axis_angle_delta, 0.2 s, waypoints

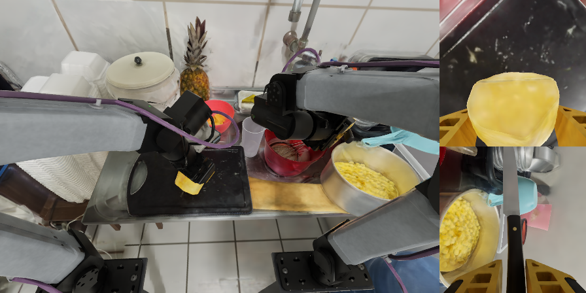R 247 -307 218, 29 -90 -31, 12 -29 95, 15. L 240 37 86, 33 -25 -91, -66 -75 -3, 61. Camera -80 7 532, 66 -6 -75, -5 -100 4

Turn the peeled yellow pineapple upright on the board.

right position: 0.0 0.0 0.0; rotation: 0.77 -0.62 -0.16 0.2; gripper: 0.0
left position: 1.4 -2.3 2.6; rotation: -0.80 -0.59 -0.10 9.4; gripper: 5.6
